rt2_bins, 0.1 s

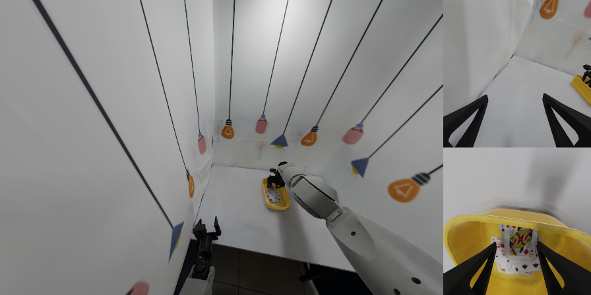R 725 -331 35, -2 16 -99, 1 -99 -16, 68. L 455 133 110, 99 0 -15, 4 -96 28, 90. Base. Camera 153 60 854, 79 0 -61, 0 -100 0

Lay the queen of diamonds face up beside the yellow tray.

0 128 128 128 128 128 128 65 128 128 128 128 128 128 2 128 128 128
